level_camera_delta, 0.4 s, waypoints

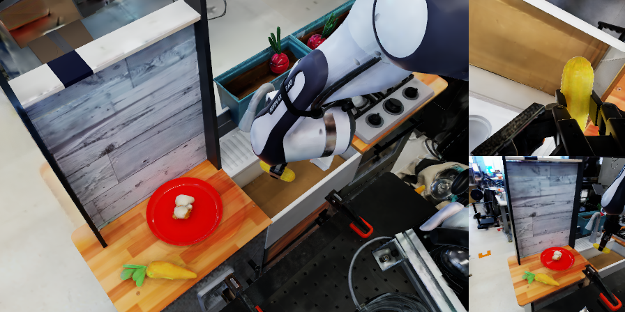R 105 865 554, -13 99 0, -41 -5 -91, 28. Camera 1038, 0 83 57, 100 0 0

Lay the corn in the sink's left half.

R502577515500496501472
